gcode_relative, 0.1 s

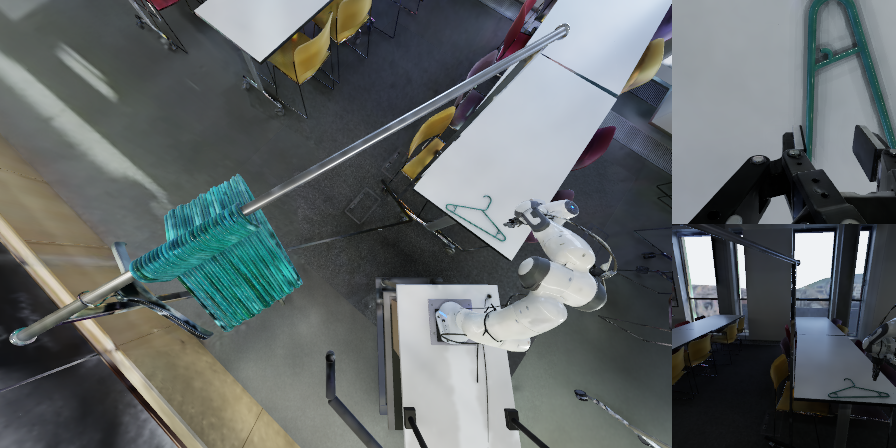R -352 -526 107, 0 0 -100, 82 57 0, 40. Camera 665 -274 1329, 0 -19 -98, -100 -1 0

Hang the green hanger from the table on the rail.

G91 G1 X-0.2 Y-0.2 Z-10.2 A0.0 B0.1 C0.0 S39.5
